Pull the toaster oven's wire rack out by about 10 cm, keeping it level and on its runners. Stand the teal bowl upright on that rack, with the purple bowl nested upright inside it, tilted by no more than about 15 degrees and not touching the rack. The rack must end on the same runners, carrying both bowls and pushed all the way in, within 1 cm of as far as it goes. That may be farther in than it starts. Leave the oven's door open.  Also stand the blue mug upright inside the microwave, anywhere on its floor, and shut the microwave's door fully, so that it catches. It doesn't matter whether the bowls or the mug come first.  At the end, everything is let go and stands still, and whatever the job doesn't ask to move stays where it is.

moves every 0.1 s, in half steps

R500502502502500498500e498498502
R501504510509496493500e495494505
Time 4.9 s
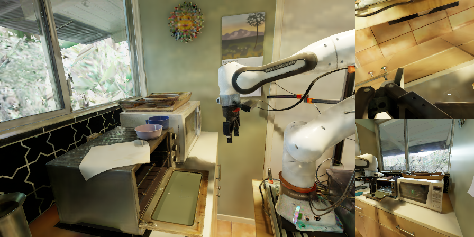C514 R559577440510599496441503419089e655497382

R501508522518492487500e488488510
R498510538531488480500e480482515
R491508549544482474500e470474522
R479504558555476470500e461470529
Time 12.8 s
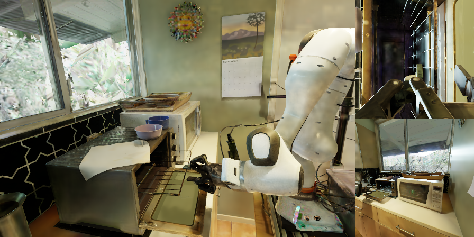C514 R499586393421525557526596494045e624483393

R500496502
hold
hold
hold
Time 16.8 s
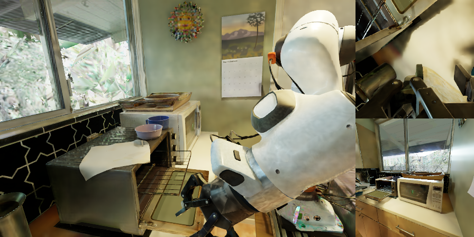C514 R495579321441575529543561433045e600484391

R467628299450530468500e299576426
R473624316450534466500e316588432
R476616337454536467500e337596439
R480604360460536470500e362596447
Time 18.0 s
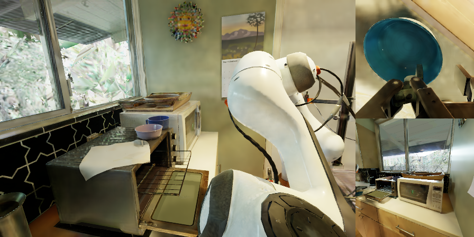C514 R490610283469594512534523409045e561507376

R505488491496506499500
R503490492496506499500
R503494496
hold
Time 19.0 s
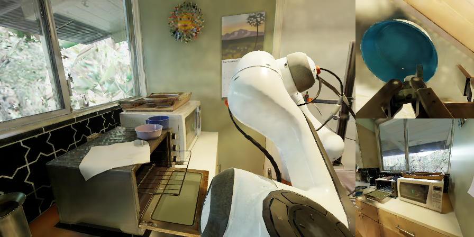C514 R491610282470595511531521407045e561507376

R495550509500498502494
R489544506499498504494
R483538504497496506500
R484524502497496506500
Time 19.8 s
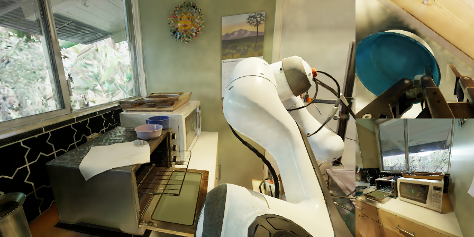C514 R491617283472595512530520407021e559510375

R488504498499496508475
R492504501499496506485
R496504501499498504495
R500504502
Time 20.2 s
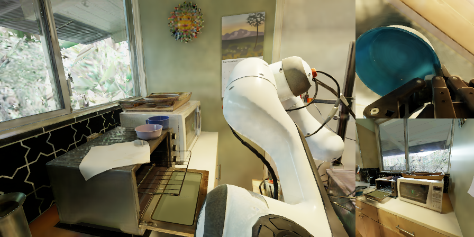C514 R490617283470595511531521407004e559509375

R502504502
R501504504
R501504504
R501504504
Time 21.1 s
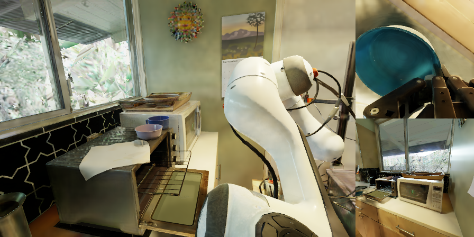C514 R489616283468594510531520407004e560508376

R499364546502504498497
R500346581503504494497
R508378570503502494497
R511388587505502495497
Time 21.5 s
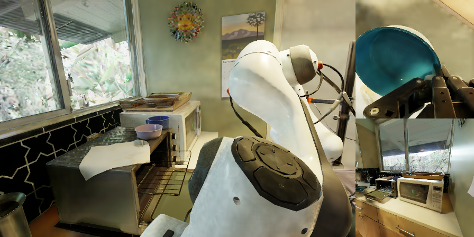C514 R486599291468594511527520406004e566500382

R516394595505502493497
R516386610505502493497
R514376621505504493497
R515372628505504495497
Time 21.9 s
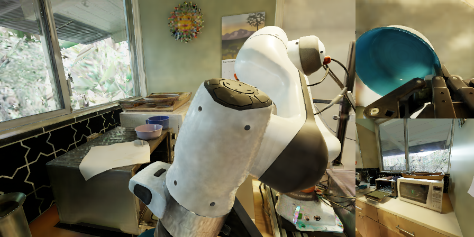C514 R484587304470595513523520405004e574493388

R523394619505502495497
R529416607505500495497
R532436598505498495497
R530454569505496495497
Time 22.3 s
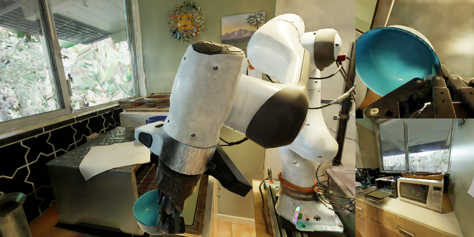C514 R484574323472595515519521404004e589486393

R528464571503496496497
R528472573503496496497
R526476585
R523476566
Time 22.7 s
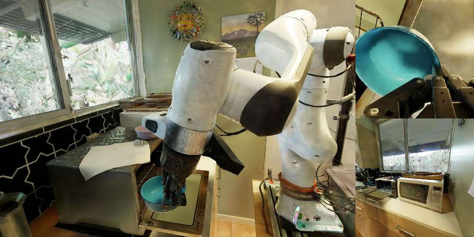C514 R486572335473595517517522404004e598484394

R523480566500494498497
R524482568
R525486576498496498497
R521486562
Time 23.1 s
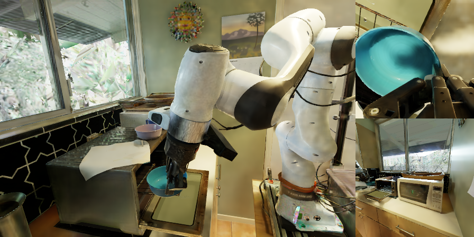C514 R487572348474595518515522404004e606482395

R521486564
R523488566500494498497
R523490574500494498497
R520488558500494498497
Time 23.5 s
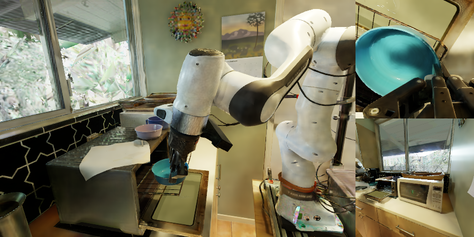C514 R489572360475595519514523404004e612482396

R518488559498492498497
R517490561498492498497
R518490569498494498497
R514490555500494498497
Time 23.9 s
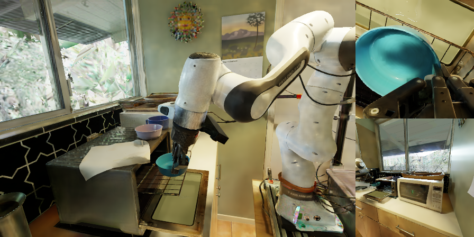C514 R490572373475595519512523403004e617482397

R506500543500492500497
R498508530498490500497
R492514525498490498497
R489514521498492498497
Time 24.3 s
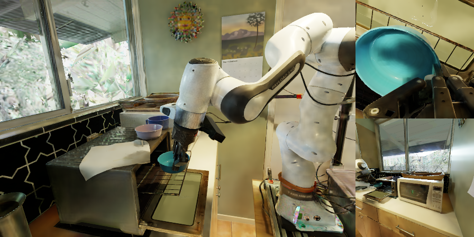C514 R490575379475595519512523403004e619482397

R488510514500492498497
R487506506500490498497
R486506498500490498497
R487508494500490498497
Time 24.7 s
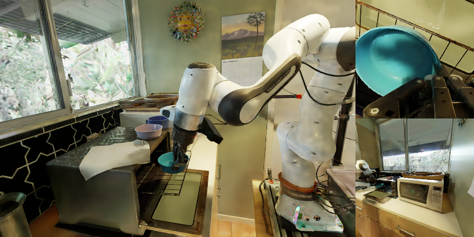C514 R490577383475595519511522403004e618482398

R487510492500490498497
R487510492500490498497
R487510494502490498497
R487504494502490498497
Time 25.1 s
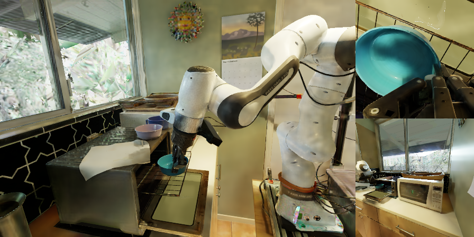C514 R489579384475595518511522403004e617482398

R489502492502490498497
R489502492503490496497
R489502492503490496497
R489502492503490496497
R489502492503490496497
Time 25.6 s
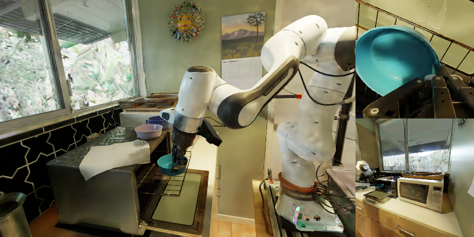C514 R489579384474595518513522403004e617482398

R491502493503492496497
R491502491
R493502491
R497502493
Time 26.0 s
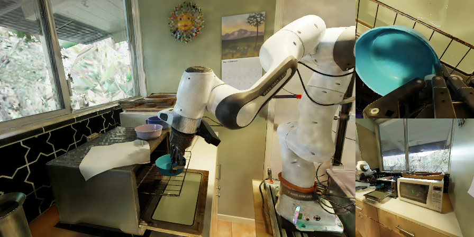C514 R488579383474595518516523404004e616482397

R501500496
R504500499
R506500499
R506500499
R506500499
R506500499
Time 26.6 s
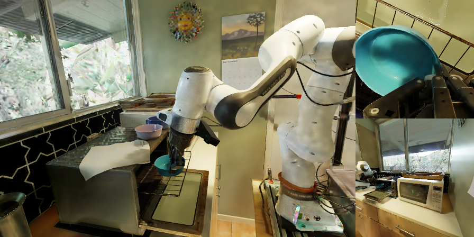C514 R487579383475595518516523404004e615482397

R506500501
R504500501
R504500501
hold
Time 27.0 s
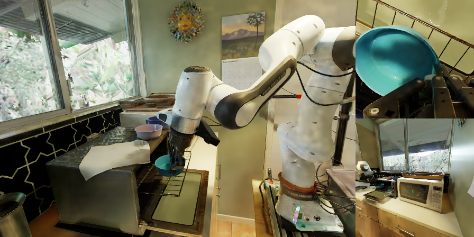C514 R487579383475595518516523404004e615482397

R504500501500502500533
R502500500500502500533
R502500500500502502531
R498496498499500504521
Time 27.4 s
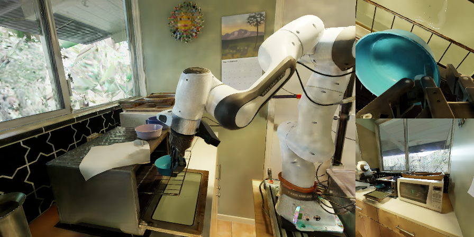C514 R488580383477595519517523404029e615482397

R496494497499500504512
R496492497
R496492497
R496492497
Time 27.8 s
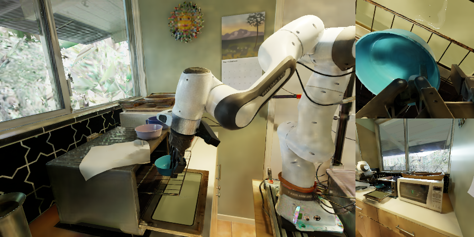C514 R488580383476595518516523404037e615482397

R498494500
R500496500
hold
hold
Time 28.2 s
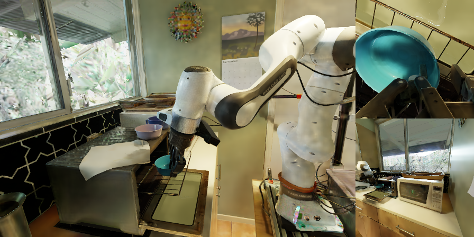C514 R488579382475595518516523404037e616482397

hold
R508474497
R515444492
R519400497498502502500
R520366503
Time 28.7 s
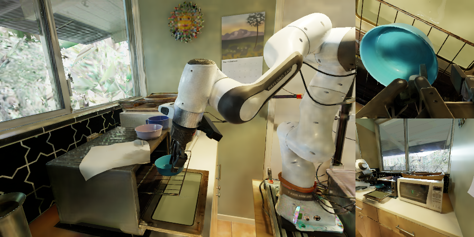C514 R489572382473594519515524404037e620482397

R513344518494500501500
R506340527494498501500
R476366553494496499500
R449394571494494497500
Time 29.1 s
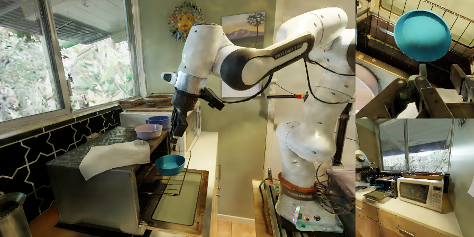C514 R489549387469593519512523403037e627483398

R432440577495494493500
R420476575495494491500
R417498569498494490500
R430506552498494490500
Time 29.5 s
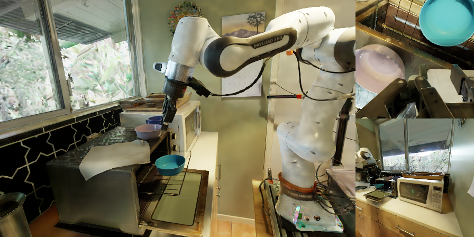C514 R480543398469593517512521403037e621482400

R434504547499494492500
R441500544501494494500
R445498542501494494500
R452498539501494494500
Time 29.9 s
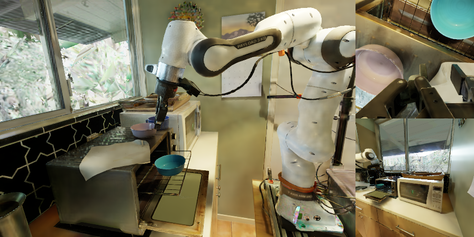C514 R474543403470594516512520403037e614482401

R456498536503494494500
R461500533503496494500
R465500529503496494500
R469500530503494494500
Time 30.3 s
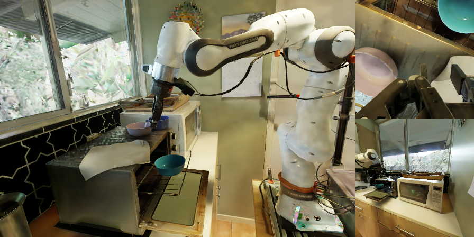C514 R470543406470594515512520403037e610482402

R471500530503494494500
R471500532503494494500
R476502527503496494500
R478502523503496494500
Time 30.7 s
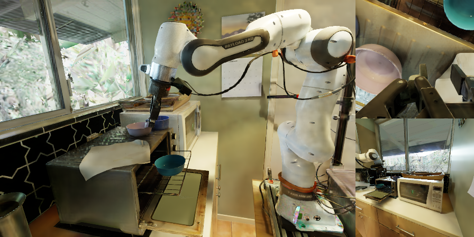C514 R468543408470594515512519403037e609482403

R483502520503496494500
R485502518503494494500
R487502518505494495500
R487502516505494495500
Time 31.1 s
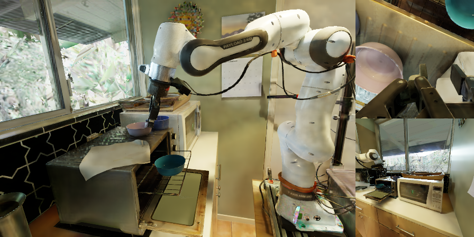C514 R467543408470594515513520403037e608482403

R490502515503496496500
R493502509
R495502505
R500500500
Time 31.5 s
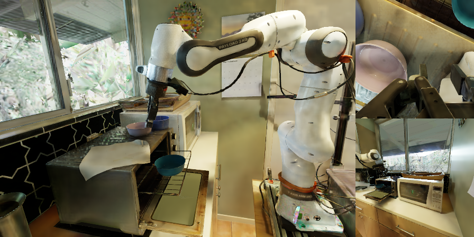C514 R466543410471595516515521403037e605482403

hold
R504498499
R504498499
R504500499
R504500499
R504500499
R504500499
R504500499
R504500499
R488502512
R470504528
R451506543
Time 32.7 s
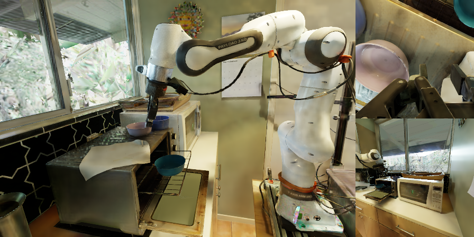C514 R465543411471595516515521403037e604482403

R433508555
R426522552
R425534545
R434546533
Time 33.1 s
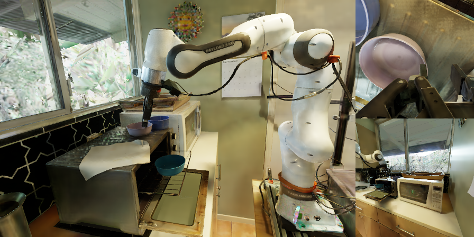C514 R459546418472595516515521403037e598483405

R446550522
R458542514
R466532511
R475518508
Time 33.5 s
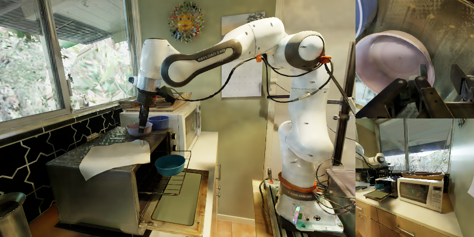C514 R455552420473595516515520403037e594484406

R479508507
R481504507500500502464
R483502508500500502464
R483502508500500502467
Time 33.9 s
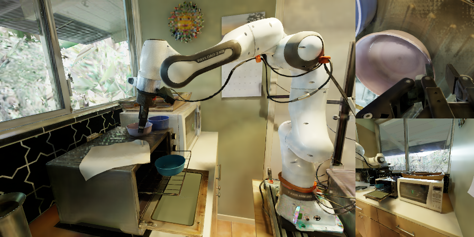C514 R455552420473595516515520403019e593484407

R483504508500500502477
R483504506500500502487
R487504504
R492506501
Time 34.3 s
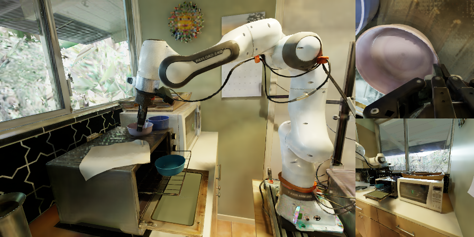C514 R453552421472595516515520403004e592484407

R496506499
R498506500
R500506500
R500506500
R500506500
R496478489
R491452480
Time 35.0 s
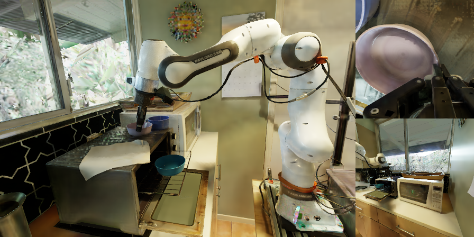C514 R452552421471595516515520403004e591484407

R516450462
R545454442
R571464430
R569470442
